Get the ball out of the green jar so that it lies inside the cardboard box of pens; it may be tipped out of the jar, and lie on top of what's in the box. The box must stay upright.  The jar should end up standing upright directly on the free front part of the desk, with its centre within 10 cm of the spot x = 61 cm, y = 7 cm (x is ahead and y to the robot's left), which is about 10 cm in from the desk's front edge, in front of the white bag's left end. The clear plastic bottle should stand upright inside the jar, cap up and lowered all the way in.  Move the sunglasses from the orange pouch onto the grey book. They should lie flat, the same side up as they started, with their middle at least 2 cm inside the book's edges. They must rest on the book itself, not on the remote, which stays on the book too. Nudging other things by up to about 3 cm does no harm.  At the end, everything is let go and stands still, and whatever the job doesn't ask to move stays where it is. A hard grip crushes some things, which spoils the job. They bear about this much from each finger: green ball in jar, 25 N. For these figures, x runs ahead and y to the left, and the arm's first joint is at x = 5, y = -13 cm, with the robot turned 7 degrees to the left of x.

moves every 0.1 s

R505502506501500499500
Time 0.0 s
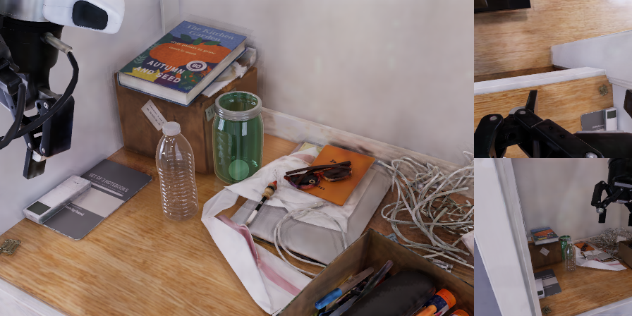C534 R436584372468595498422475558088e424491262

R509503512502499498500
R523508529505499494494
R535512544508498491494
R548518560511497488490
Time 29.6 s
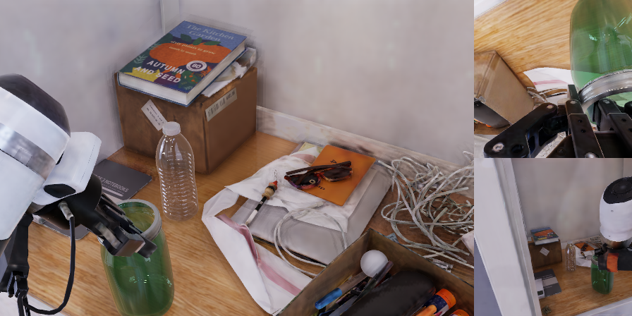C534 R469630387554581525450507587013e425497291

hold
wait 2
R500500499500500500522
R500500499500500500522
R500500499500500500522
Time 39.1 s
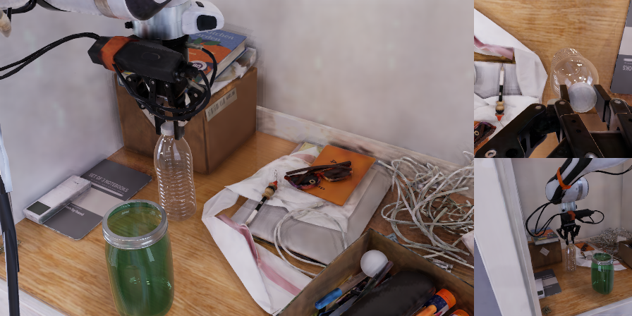C534 R471621444500600500409500542030e434533331

R500474499
R499460497
R496439488
R494424479
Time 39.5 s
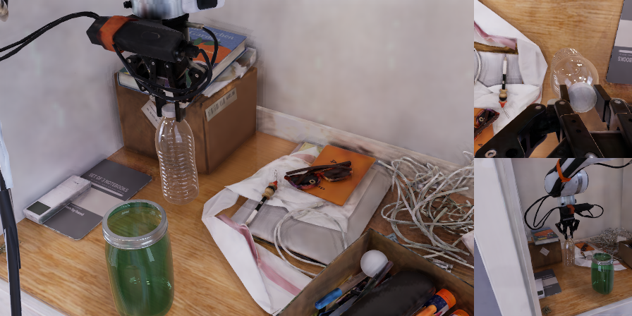C534 R472611446501600502409500542030e434530330

R491414468497501501490
R489411460497501501490
R486418451497501501490
R483427443496502502490
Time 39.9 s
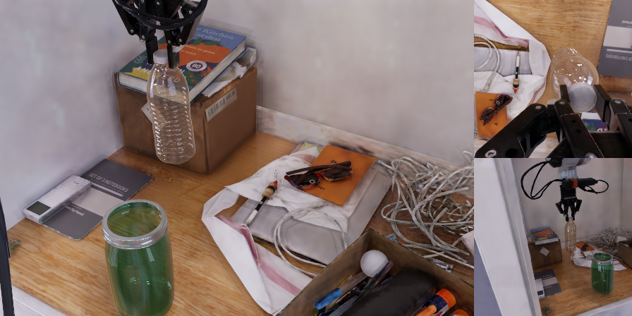C534 R471585439502600503409500541030e433519322

R480447431496502502490
R478462422496502502490
R475482414496501502490
R473495410497501502490
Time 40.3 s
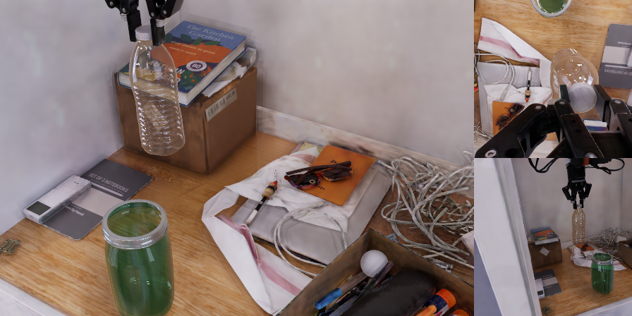C534 R468572422502600501409501542030e431506307

R473505412
R473510415
R475511424
R477510433
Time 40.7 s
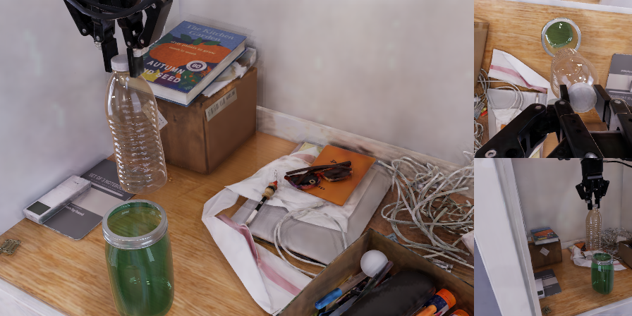C534 R464574401501600498409501542030e430496288

R481507449
R484504462
R488502476
R491501486
